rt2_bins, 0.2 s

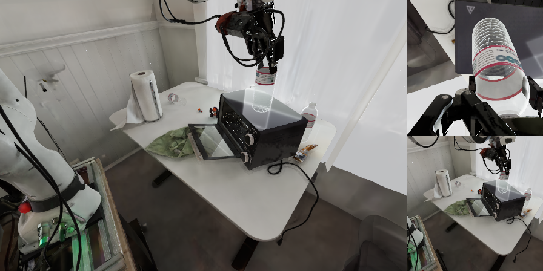R 661 -172 393, 31 -10 -95, 24 97 -2, 59. Camera 200 -502 567, 42 66 -62, 81 -58 -7

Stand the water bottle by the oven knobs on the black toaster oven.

0 136 130 122 128 128 129 198
